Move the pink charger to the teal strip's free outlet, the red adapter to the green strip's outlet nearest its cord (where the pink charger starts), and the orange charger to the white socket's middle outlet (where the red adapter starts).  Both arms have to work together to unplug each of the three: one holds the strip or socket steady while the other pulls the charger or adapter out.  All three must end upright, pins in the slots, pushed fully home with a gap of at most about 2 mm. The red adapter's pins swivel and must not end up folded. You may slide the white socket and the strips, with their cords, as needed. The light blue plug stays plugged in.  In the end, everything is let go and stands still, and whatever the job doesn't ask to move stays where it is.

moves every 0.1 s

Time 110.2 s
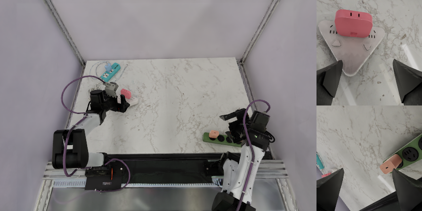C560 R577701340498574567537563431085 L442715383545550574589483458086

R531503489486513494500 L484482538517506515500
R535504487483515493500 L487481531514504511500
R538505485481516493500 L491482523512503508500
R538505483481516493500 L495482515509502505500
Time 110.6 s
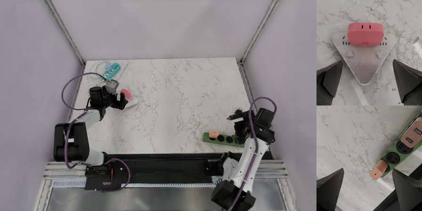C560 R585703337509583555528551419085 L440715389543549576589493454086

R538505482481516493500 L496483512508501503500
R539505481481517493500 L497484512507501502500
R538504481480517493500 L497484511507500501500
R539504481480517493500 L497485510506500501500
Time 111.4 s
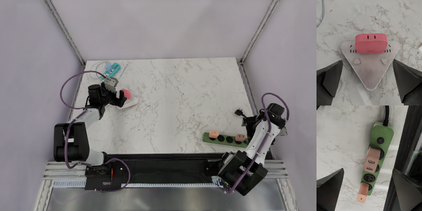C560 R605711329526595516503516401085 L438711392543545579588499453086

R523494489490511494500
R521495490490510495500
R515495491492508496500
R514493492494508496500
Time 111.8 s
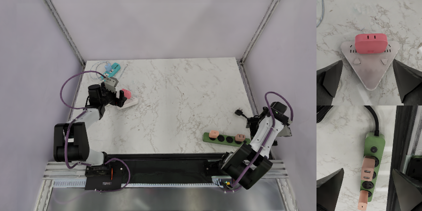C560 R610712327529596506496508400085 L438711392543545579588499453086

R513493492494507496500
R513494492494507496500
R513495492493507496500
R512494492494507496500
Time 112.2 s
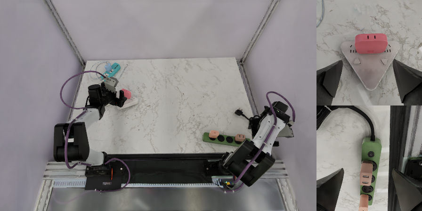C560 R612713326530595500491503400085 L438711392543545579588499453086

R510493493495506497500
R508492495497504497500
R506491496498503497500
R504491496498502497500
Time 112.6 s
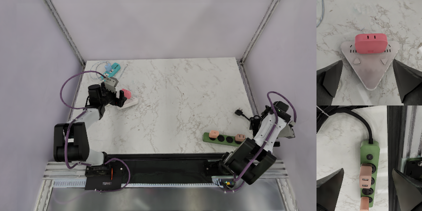C560 R614713326531595498489502401085 L438711392543545579588499453086

R504492496498502497500
R504492496498502498500
R503493497498502498500
R502495497
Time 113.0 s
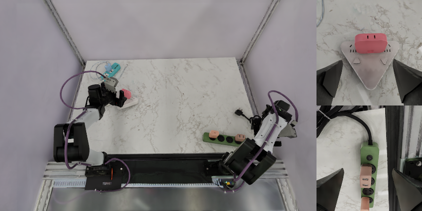C560 R615712325533594497487501401085 L438711392543545579588499453086

R500498497
R499500498
hold
hold
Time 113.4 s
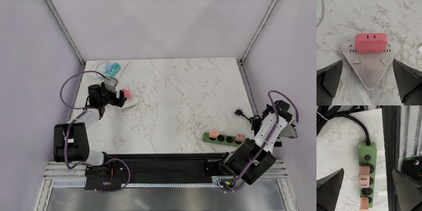C560 R615711324533594495486500401085 L438711392543545579588499453086

hold
hold
R500511501501501504500 L506502506
R500523502502502507500 L511504513
R499536502503502509487 L518507522501500499500
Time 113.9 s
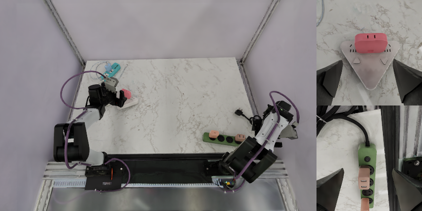C560 R615712324532595494485499401085 L439711392542545579588499453086

R497544503503501509487 L522509529
R494539504503499508490 L519505529503499499500
R496533506504498505500 L512502526504498499500
R498528507504498503500 L507501522505498499500
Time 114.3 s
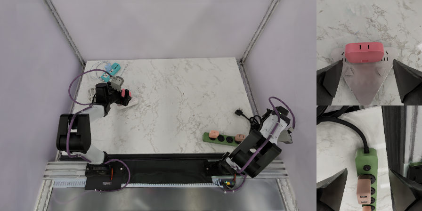C560 R615723324524597493481498402073 L444716397543547577588498452086

R497527504504498502500 L505502519504498499500
R496525503503497502500 L505504516504499499500
R496519502503497502500 L506502514503499499500
R496517502502497502500 L506500513504499499500
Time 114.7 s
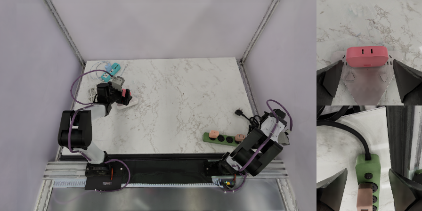C560 R616728324524597494481499402073 L444718399542546578588498453086

R496516502502497502500 L506501512503499499500
R494518500501497502500 L506503511
R493518500501497503500 L505505510
R493518500501497503500 L505506510
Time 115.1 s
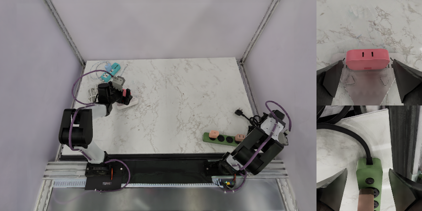C560 R616731325525597495481500402073 L445719400542545579589499453086

R494514500501497503500 L505504509
R493512499501497502500 L505502508
R493509499501497502500 L505501507
R492508499501497503500 L505500506
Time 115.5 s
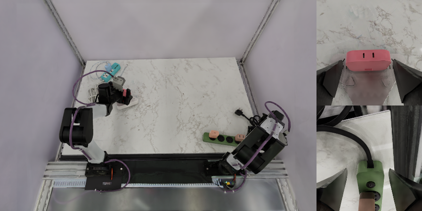C560 R616732325525597495481500402073 L445720401542545579589499454086

R492507498501497503500 L505500506
R493507498501497503500 L505501506
R493506499501497502500 L504501505
R496504500 L502499505
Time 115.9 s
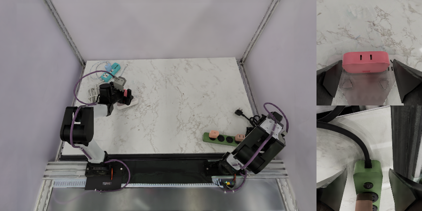C560 R615734324523597496483500402073 L446721401542545579589499454086

L500496505
L500495504
L500497502
hold
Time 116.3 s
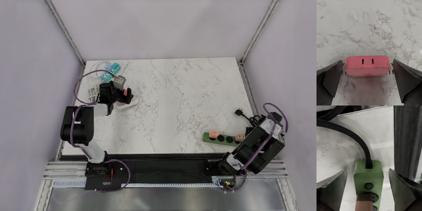C560 R614735325523597497484501401073 L446720403542544580589499454086

hold
hold
hold
hold
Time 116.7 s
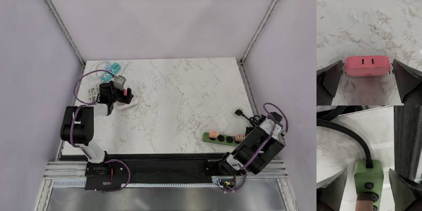C560 R615734325523597497484501401073 L446720403542543580589499454086

R499500499499501501466 L500501499499501500466
R499500499499501500466 L500501499499501500466
R499500499499501500476 L500501499499501500475
R500500499500501500494 L500501499499500500487
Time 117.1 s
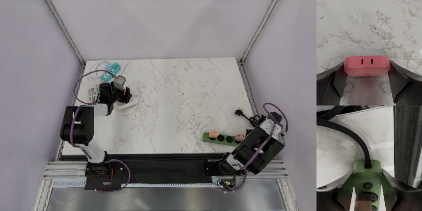C560 R614734325523597497484501401045 L446720402542543580589499454065

R500500499500501500494 L500501499499500500487
R500500499499501500494 L500501499499500500487
R500500499499500500504
hold
R496497501500500501500 L501501500500496500490
R492494504 L501501500500491500490
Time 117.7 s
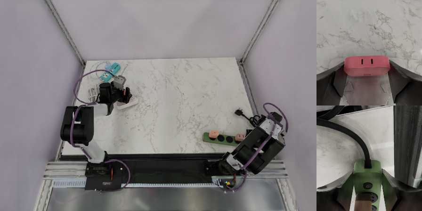C560 R614734325523597497484501401045 L446720403541544580589499455065

R480492512500497504500 L502501501500483500490
R468490520500495507500 L503501500500477500490
R471491518501495507500 L501501499500479500490
R468491521502496509500 L497501499500478499490
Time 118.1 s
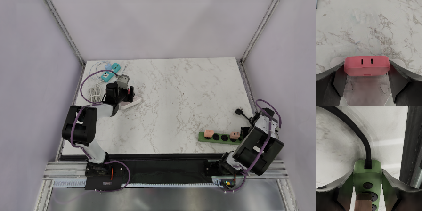C560 R608734328521598497489499401045 L449720404529545584594500467065

R464492522502496511500 L493501499501476499490
R461493523501495512500 L492501498501477499490
R455495525501494514500 L493501498501476500490
R454495525501495515500 L492500499501474500490
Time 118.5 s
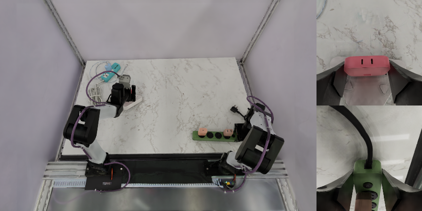C560 R599733334516599497495498400045 L450720404515545588599500484065

R457495525502496514500 L492500500501476500490
R457493528503496514500 L492500501501475500490
R456493529503496515500 L492500502501474500490
R459493527502496514500 L492500502501475500490
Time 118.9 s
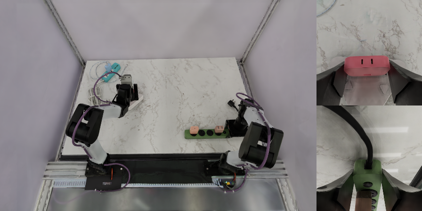C560 R588734340507600498502498400045 L451720404498545589600500502065

R456493528502495513500 L492500501501474500490
R454493528502495512500 L492500500501473500490
R457492526502496511500 L491500500501475500490
R455493527502496510500 L492500499501474501490
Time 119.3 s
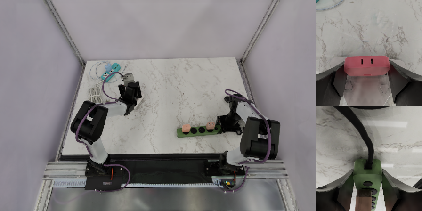C560 R577734346501600498509498400045 L452720405481545587598500521065

R454493529501496509500 L491500498501474501490
R457493528501496507500 L491500497502475501490
R455493529502495506500 L491500496502475501490
R457493527502496505500 L490500495502474502490
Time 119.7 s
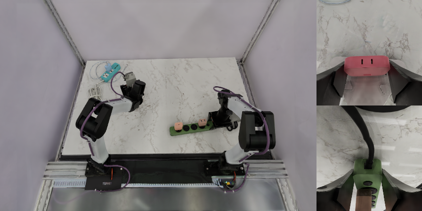C560 R566734352499600498515498401045 L453720406465545582592499539065

R459493526502496505500 L491500495501475502490
R463496524501497505500 L491500494501476503490
R469497521501498505500 L490500493501478503490
R474498518501498505500 L490500492501480503490
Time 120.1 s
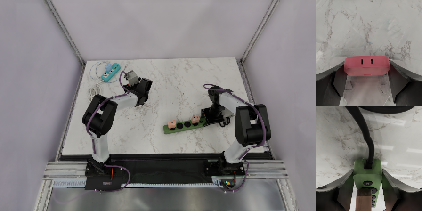C560 R558734357499600498519498402045 L454720407452546574583498555065

R476498516501498505500 L489500492501482504490
R479499514501499505500 L490500491501485504490
R480500513501499505500 L490500491501484505490
R481501512501499505500 L491500491501483505490
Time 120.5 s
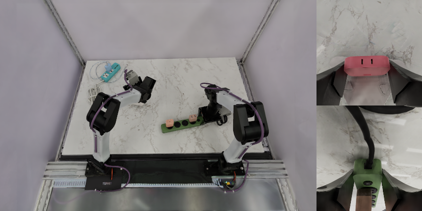C560 R555734359498600498520498402045 L454720407443546568576498565065

R481502512501498505500 L492500492500482505490
R481503511501498505500 L492500491500482505490
R483503510501498505500 L491500489500481505490
R485502508500499505500 L491499488500481506490
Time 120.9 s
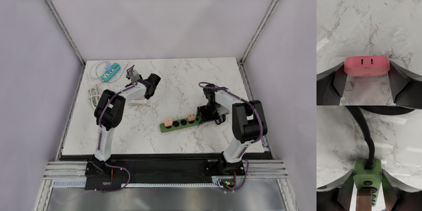C560 R553734360497600498521499402045 L455720408434547558565497576065

R487502507500499504500 L490499487500485507490
R488502506500499504500 L489499486499490507490
R488502506500499504500 L488499485499495507490
R488502506501499504500 L489500487499497507490
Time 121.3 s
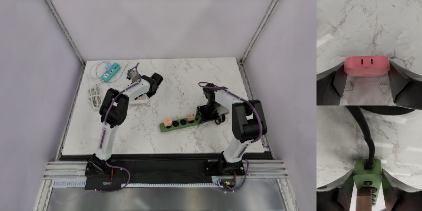C560 R552734361496600498521499402045 L455720407429547552558496582065

R489502505500499504500 L491499491499498507490
R492502503500499503500 L491499492499499507490
R495502501 L492500493499499507490
R498502500 L493500496499500505490
